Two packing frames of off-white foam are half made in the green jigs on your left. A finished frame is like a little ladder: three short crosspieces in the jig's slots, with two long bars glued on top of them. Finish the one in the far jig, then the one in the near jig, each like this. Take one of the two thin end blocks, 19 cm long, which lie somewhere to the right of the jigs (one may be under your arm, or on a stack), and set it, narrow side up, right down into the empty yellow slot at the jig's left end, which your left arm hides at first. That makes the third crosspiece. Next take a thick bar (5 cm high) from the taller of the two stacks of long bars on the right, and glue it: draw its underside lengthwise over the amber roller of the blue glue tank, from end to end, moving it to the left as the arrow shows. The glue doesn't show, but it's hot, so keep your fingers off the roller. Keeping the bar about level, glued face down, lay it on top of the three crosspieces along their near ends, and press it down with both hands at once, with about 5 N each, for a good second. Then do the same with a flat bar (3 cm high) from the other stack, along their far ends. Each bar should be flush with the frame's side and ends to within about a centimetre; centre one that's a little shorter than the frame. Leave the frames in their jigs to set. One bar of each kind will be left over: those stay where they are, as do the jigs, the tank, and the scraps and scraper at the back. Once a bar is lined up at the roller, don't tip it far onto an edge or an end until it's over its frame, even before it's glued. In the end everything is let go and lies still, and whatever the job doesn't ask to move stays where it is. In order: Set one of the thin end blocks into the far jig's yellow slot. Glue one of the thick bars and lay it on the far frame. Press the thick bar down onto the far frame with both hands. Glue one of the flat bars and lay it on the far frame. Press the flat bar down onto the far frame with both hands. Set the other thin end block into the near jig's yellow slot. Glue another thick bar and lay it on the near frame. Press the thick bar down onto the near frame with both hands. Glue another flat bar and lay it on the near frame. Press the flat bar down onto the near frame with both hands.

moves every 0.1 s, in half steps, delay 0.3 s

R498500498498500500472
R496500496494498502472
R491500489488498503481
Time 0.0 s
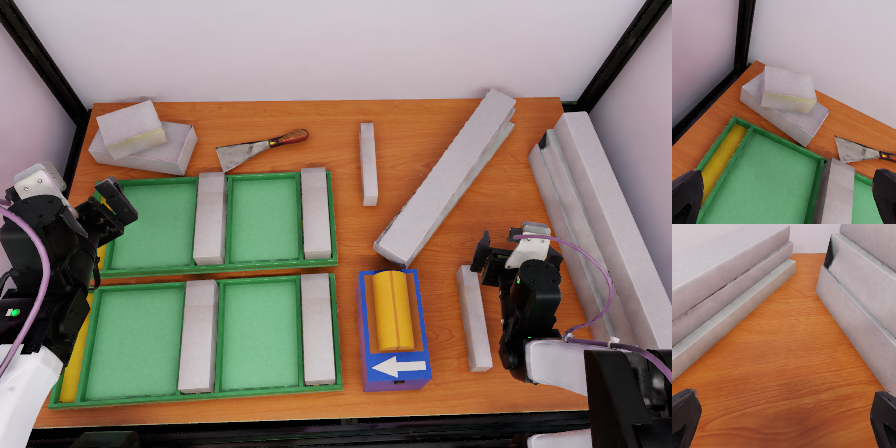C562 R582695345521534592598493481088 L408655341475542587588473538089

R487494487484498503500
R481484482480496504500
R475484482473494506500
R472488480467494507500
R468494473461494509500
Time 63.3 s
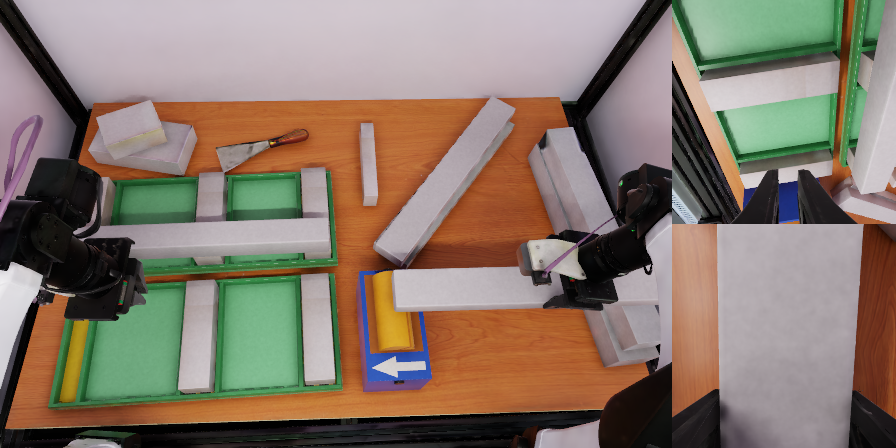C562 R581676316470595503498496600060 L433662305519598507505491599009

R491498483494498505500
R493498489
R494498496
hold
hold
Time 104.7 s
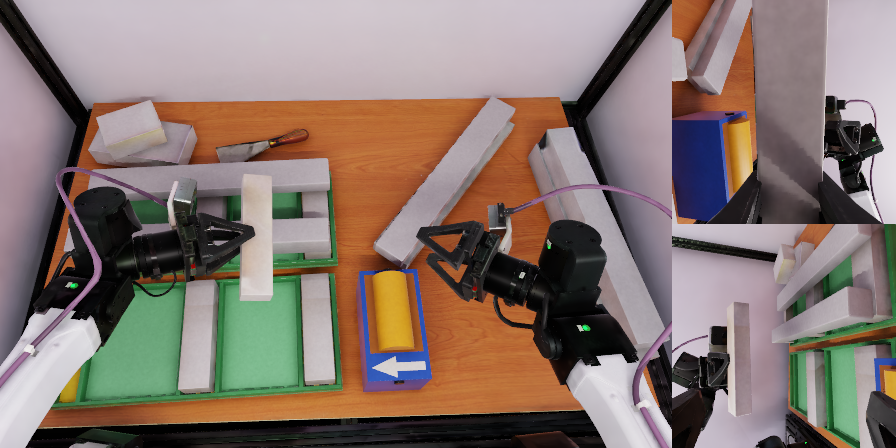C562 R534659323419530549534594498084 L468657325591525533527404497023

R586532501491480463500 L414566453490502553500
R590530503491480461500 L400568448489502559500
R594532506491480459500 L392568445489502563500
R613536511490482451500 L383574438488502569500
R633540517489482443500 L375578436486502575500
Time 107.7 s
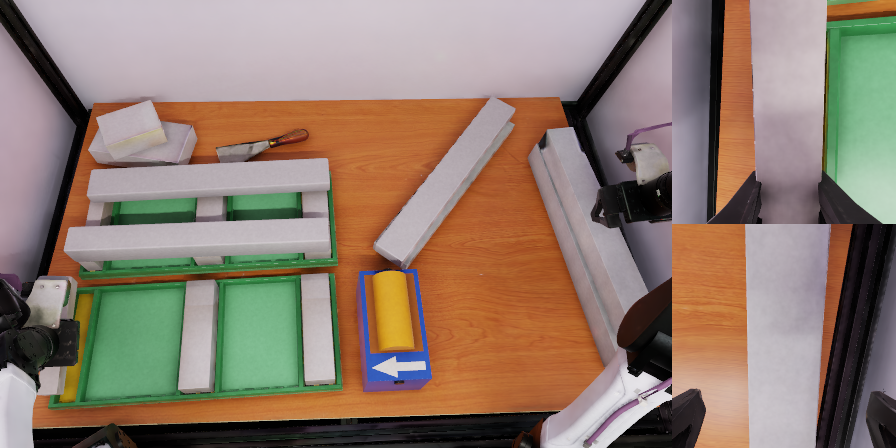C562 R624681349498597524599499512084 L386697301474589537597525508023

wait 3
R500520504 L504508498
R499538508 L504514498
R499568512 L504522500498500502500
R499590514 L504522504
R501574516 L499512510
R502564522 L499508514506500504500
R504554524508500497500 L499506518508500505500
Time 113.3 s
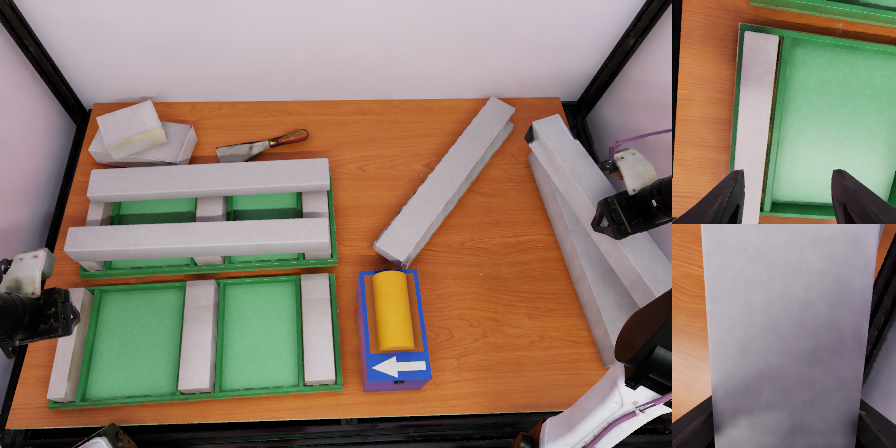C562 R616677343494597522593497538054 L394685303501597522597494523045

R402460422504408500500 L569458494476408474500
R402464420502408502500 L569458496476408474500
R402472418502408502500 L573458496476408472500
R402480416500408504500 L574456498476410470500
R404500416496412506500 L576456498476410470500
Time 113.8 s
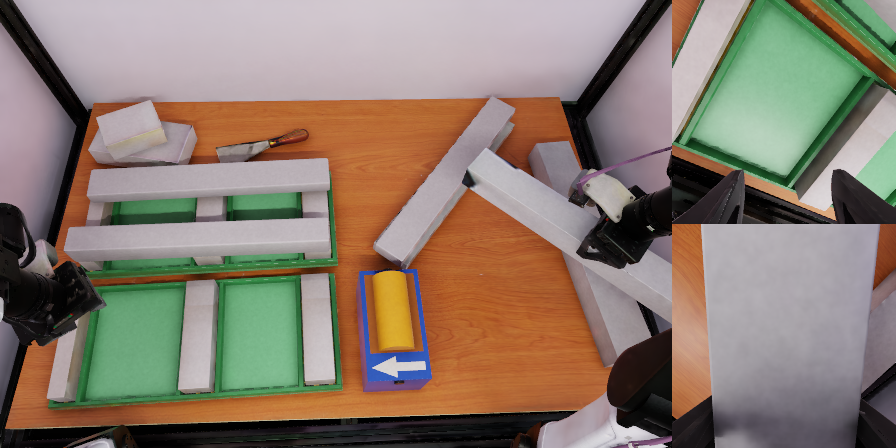C562 R601670331486597517563496577054 L409676303508599513576485564045

R406514418494414505500 L578456498476410470500
R423530432495428508500 L576458500476414472500
R440538445496442506500 L572460500478416472500
R465526465500462506500 L558468501480430478500
R481512484504476504500 L546474498483442483500
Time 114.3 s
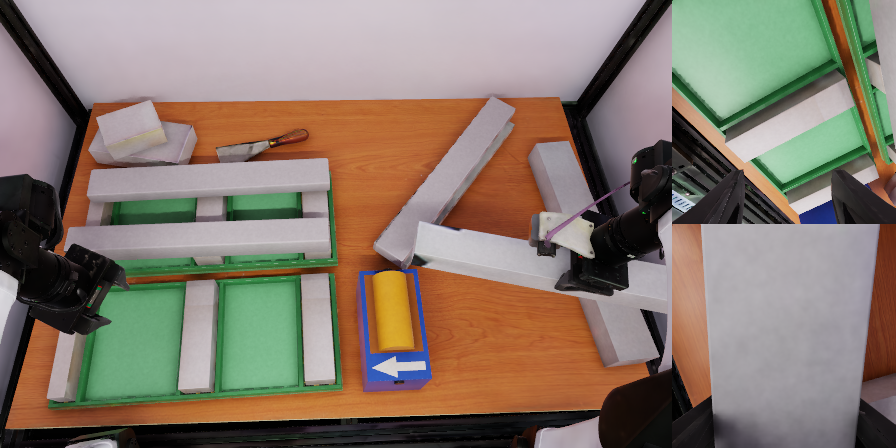C562 R584670318480598505518498598054 L423668304519598509536485592045

R490500499508486503500 L528484498487460489500
R492496501508490503500 L516492499491474493500
R492494497506494502500 L508496499492484495500
R490494497506494502500 L506496500496490498500
R490494495506494502500 L504496500496494500500
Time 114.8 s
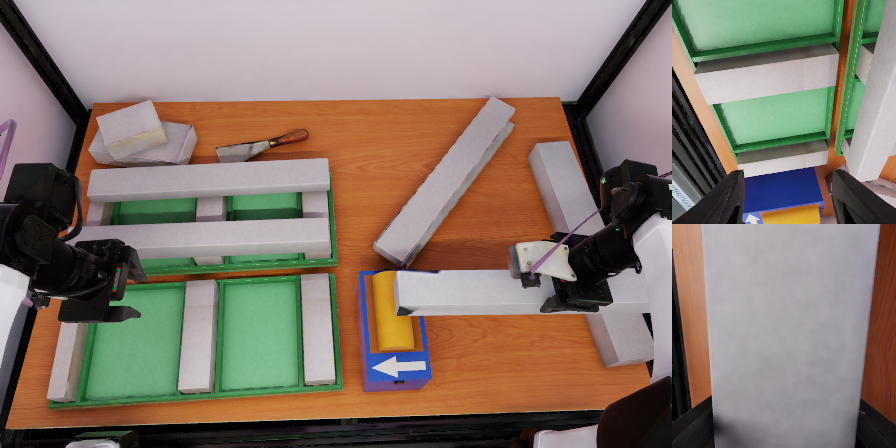C562 R579675313478597498500502600054 L432663305527596509502490599045

R492494497504494502500 L504496500
R492496499 L504498500
R494498502
R496500500
hold
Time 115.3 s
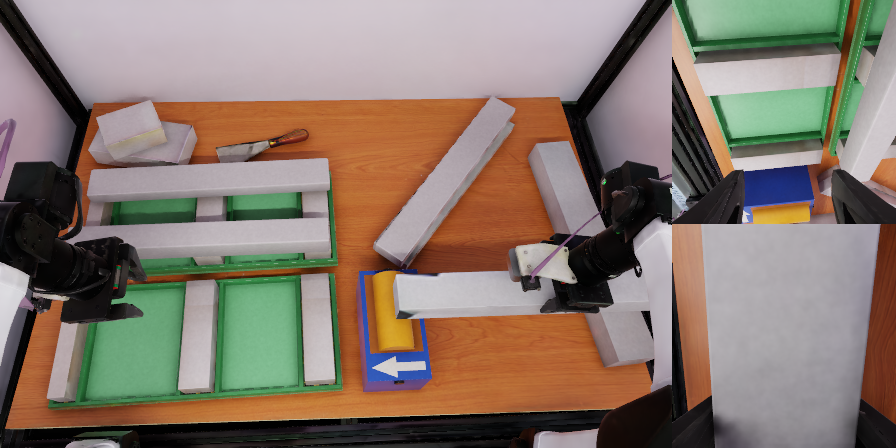C562 R579675313478598500497500600054 L432662305528596508497492600045

hold
hold
hold
R504512500 L498500500500500500540
R508526501 L498500500500500500540
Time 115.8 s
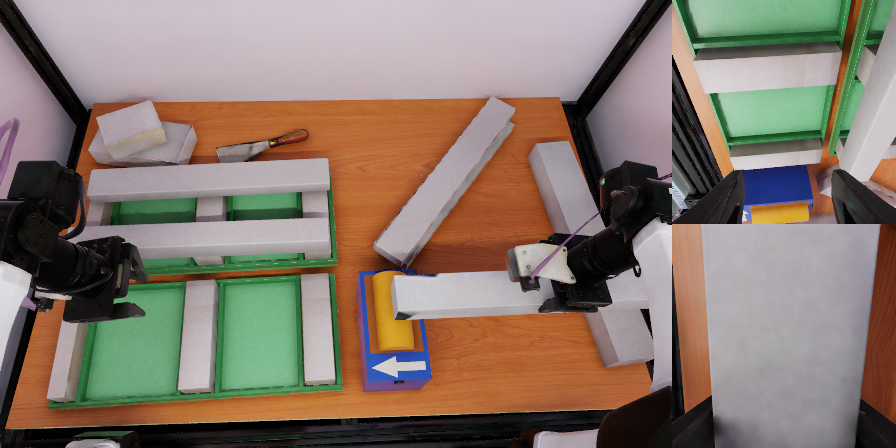C562 R578674313477597500496499600054 L433662305528596508496493600045

R512538499 L498500500500500500529
R514544501498502498500
R514532505
R515520509
R513512509502502494500
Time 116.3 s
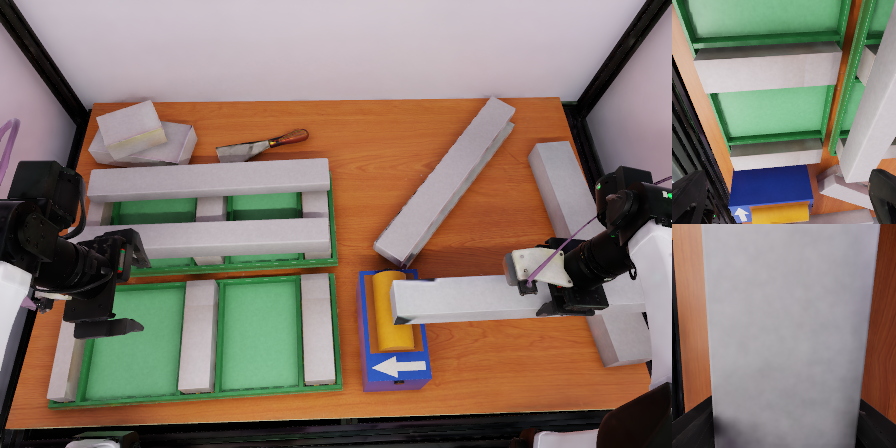C562 R578678312476597498495501600055 L433662305528596508496493600085

R509512507502502494500
R486512503501504492500
R462512501501504490500
R444508501501504486500
R436506501501506484500
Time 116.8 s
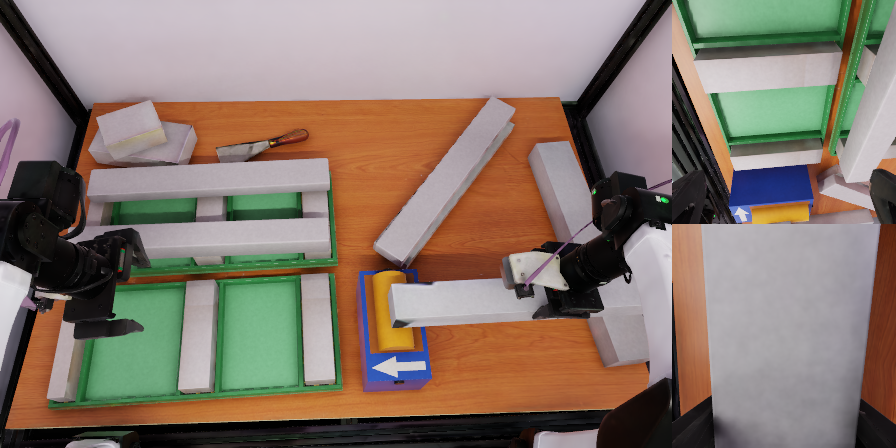C562 R577680312475597498494501600055 L433662305528596508496493600086

R440506499499510482500
R442508499499512482500
R444510501499514482500
R444512501500516480500
R444512501500516480500
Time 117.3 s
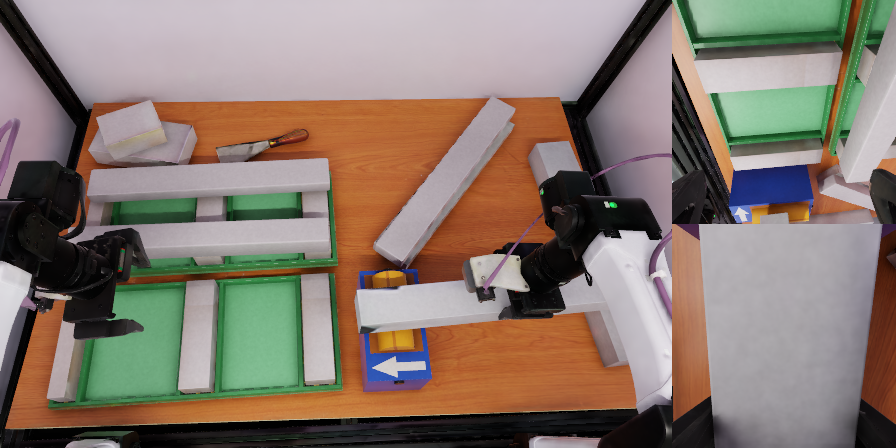C562 R562680312476597498490499599055 L433662305528596508496493600086

R446512502502516478500
R450512504500516476500
R449512506500516476500
R447512508500516476500
R443516511500514478500
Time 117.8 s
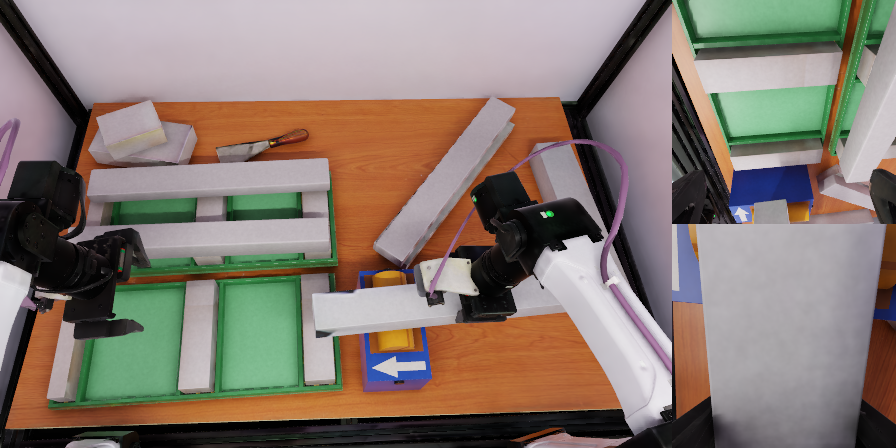C562 R546680310479598498489499599055 L433662305528596508496493600086

R441516511500514480500
R439518513499514484500
R437516511499516492500
R435516511498516498500
R431514510498514506500
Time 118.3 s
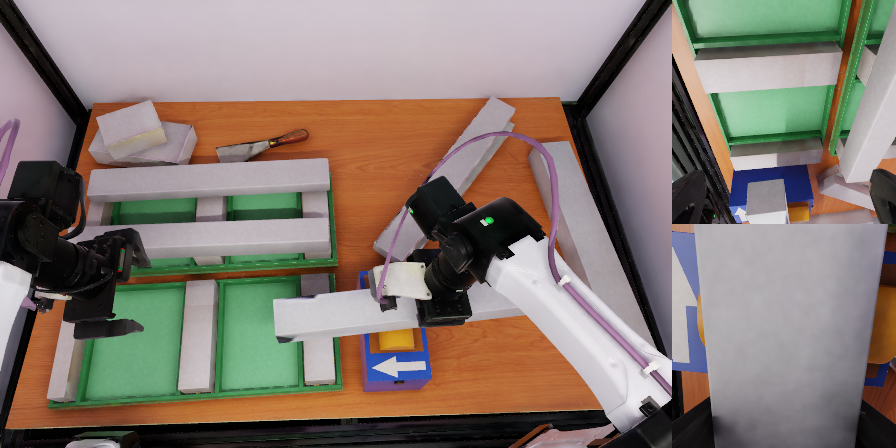C562 R531679309485599499489500599055 L433662305528596508496493600086

R423512512499512514500
R415512511498510522500
R407510511498510526500
R401510510496508526500
R395510512496508526500
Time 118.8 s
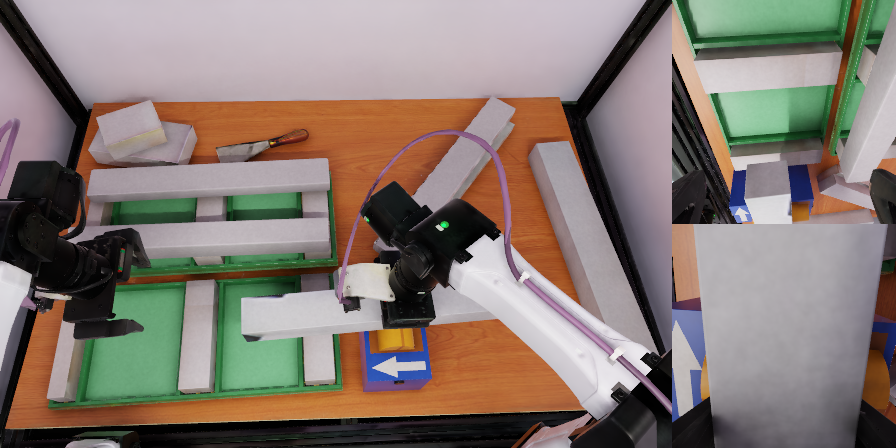C562 R520679308484599499492500600055 L433662305528596508496493600086

R391512511496508526500
R389512513496508524500
R387512513496506524500
R385512513496506524500
R385508513498506526500 L504502500
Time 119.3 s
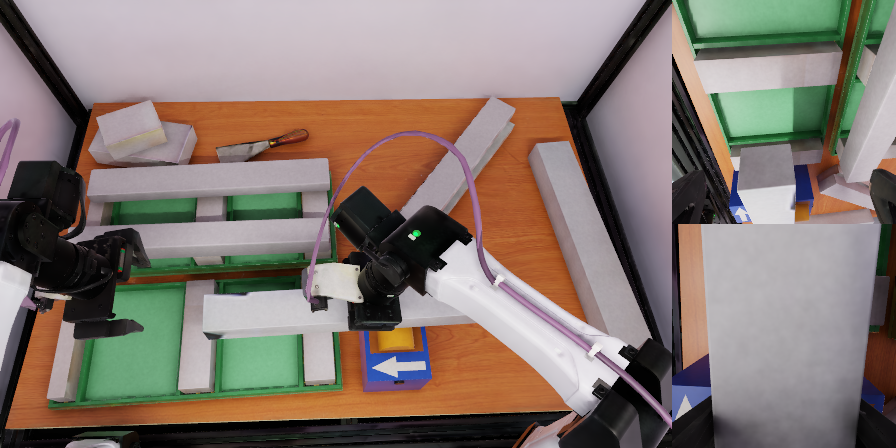C562 R506679307472596499493499600055 L433662305528596508496493600086

R385504513498508526500 L510504501
R385498513498508528500 L538518501494500500500
R382494515498506528500 L564530501488500501500
R385492513500506528500 L582550503484498501500
R384492515500506528500 L580568506484492501500
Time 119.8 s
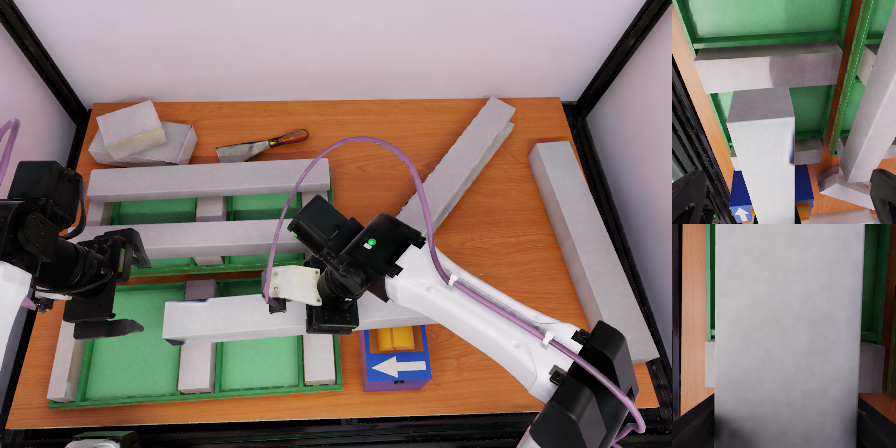C562 R490681307465593497493500600055 L433662305528596508497493600086

R405490514500506524500 L550580508488488501500
R422490516500506522500 L525582512496486502500
R444490518501506518500 L507578515500486500500
R459490517501506516500 L503572514502490500500
R465490515501506514500 L503548514506492500500
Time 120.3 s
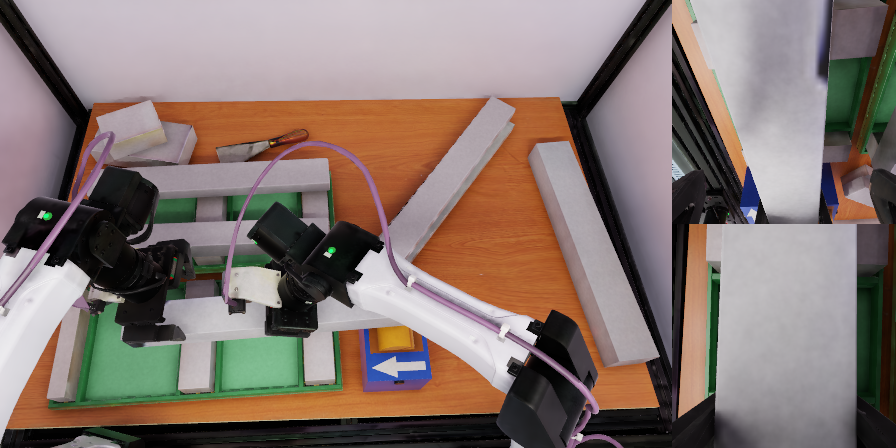C562 R475682306457590496494501600055 L447671304528596497502502600086

R467490515501504512500 L503526512506494500500
R469492514501504512500 L501514510506494500500
R469492514501504510500 L500510504
R471494512501504510500 L500510500
R477494510501502508500 L498510498
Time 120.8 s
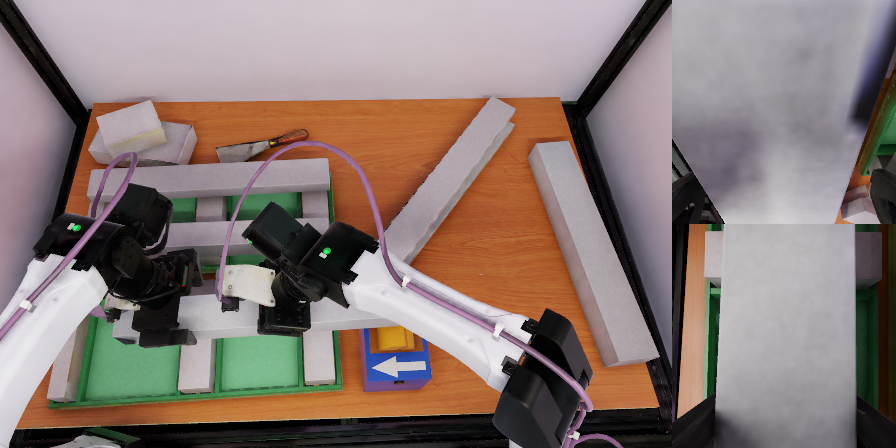C562 R473681307454589497495501600055 L447680305528596498499503600086

R485496507502500506500 L498508496
R494496504
R498496504
hold
hold
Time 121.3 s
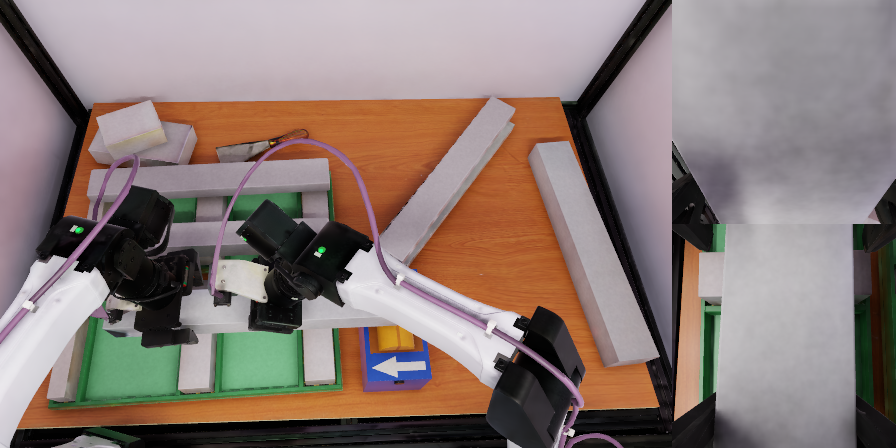C562 R469681308451587497497501600055 L447681305527596499497502600086

hold
R504500502
R504500500
R504500500
R504500500
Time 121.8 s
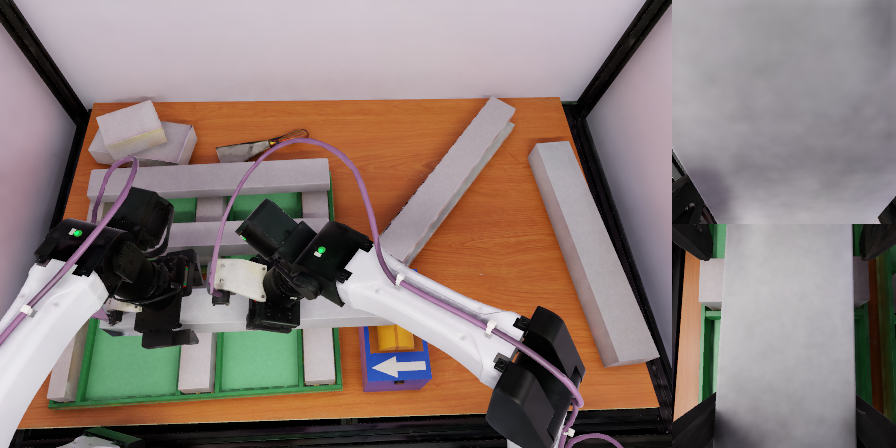C562 R468680308449586497497501600055 L447681305527596500496501600086

R504500500
hold
R504500500 L500500500498502500460
R504500500 L500500500498500500460
R504500500 L500500500498500500469
R504502502 L500500498498500500489
R504500502 L500500498498500500490
R504502502 L500500498498500500491
R504500502
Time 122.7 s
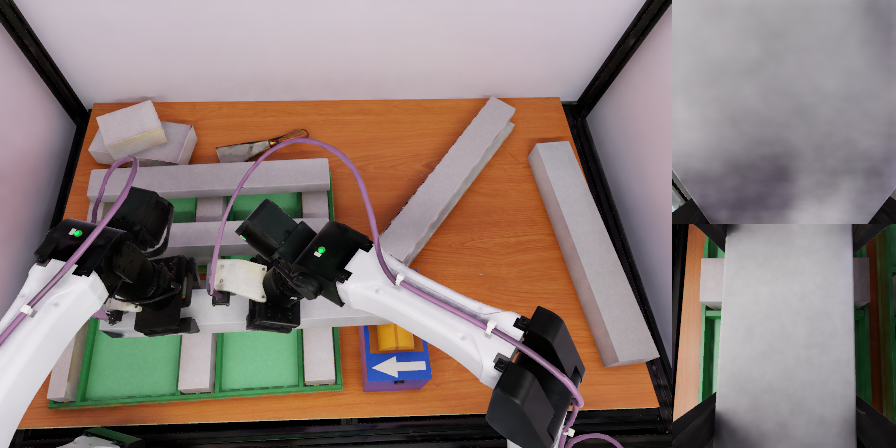C562 R468680308449586497496501600055 L447681305527596501496501600053

R504500502
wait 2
R502500500500500498525
R502500500500500500525
R502502500500500500518
R502506496
R502506494
R502506494
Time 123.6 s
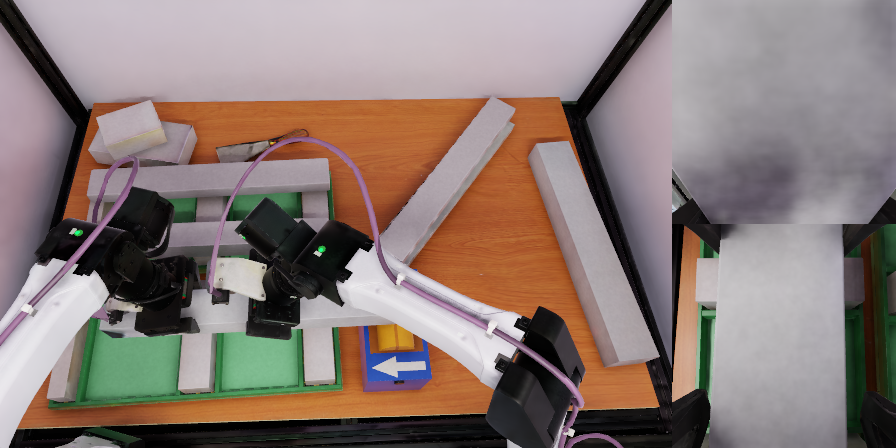C562 R468680309450586499497499600078 L447681305528596500496501600053

R502494496
R502484496
R502454496
R502426496
R505418492498504496500 L484496501
R515438485495508488500 L470496502
R539478469488520471500 L435496489
R554508454483530457500 L405498478
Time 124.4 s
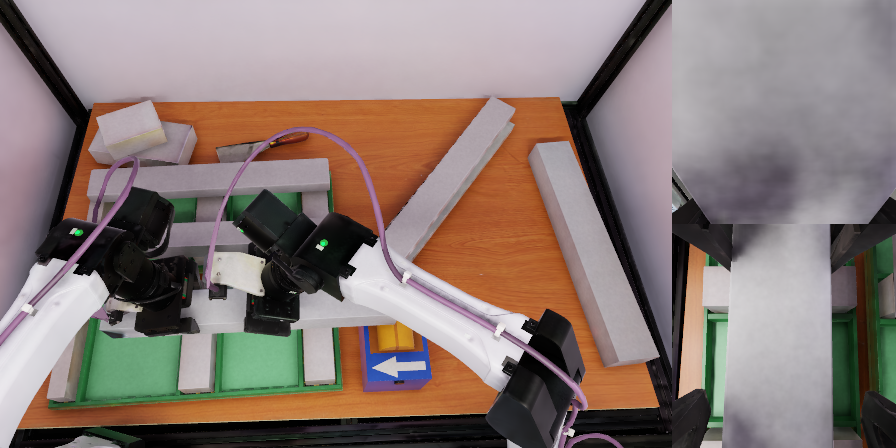C562 R468672309448586500497498600078 L447681305528596500496501600053

R569524443482542444500 L392510441504504502490
R577524440483550438500 L394524401504508502490
R583524442483556436500 L417544385502512504490
R589522445485560435500 L432552396502514504490
R582536452487554441500 L461564435502516504490
